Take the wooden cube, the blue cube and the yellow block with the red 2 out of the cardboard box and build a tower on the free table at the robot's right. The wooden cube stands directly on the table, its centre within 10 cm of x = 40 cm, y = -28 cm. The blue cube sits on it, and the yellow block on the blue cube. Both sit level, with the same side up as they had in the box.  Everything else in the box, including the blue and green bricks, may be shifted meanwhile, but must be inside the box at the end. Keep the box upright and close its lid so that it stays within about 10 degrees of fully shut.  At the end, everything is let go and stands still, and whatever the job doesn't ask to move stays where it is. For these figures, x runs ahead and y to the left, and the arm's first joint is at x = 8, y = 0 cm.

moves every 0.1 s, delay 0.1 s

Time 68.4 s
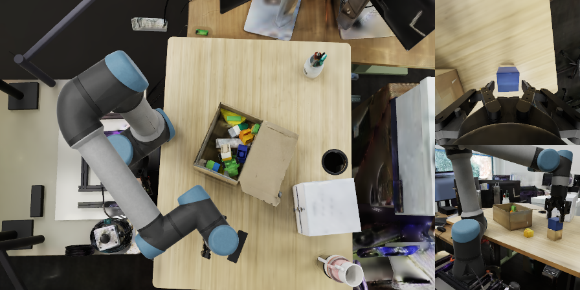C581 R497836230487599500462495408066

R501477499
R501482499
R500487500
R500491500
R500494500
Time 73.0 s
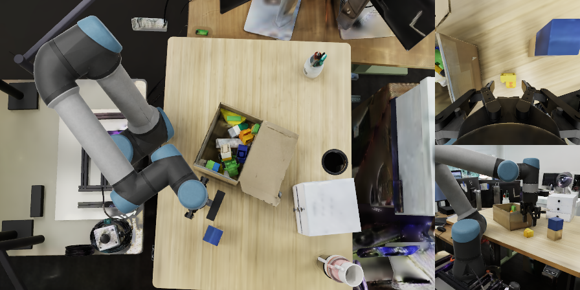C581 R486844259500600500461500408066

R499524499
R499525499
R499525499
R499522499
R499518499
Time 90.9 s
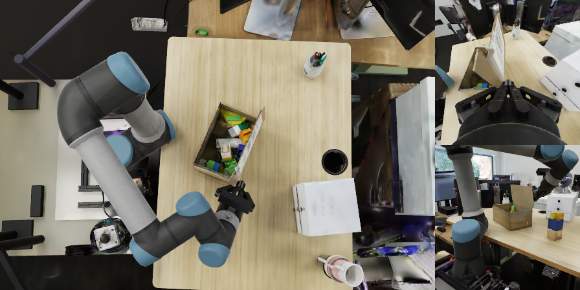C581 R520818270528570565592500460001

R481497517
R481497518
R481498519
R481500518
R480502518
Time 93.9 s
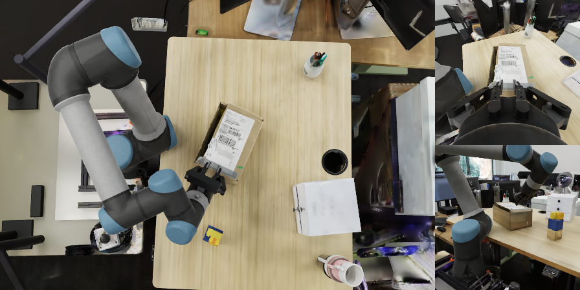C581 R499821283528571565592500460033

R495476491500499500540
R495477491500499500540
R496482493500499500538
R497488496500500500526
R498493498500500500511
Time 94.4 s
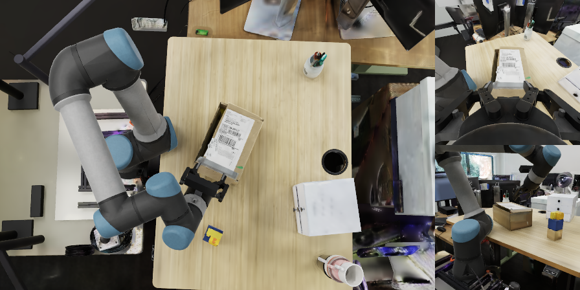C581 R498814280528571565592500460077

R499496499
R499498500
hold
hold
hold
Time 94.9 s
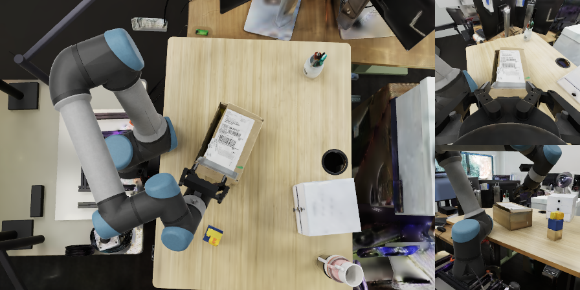C581 R497813280528570565592501460084

hold
hold
hold
hold
hold
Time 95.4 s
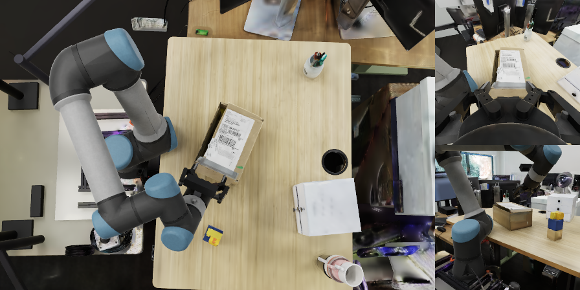C581 R497813280528570565592501460084

hold
hold
hold
hold
hold
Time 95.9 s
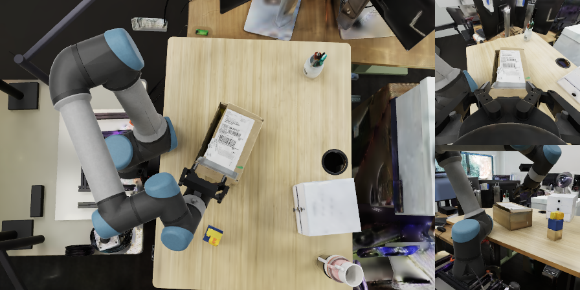C581 R497813280528571565592500460084

done
